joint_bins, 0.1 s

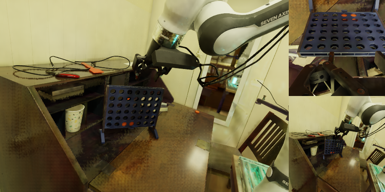R joints 4 -14 9 -133 -33 132 77, 545 38 303, 38 -36 -85, 70 72 0, 71. Camera 332 594 439, 33 -89 -33, -91 -40 15

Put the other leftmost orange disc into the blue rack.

129 127 128 128 130 126 127 203
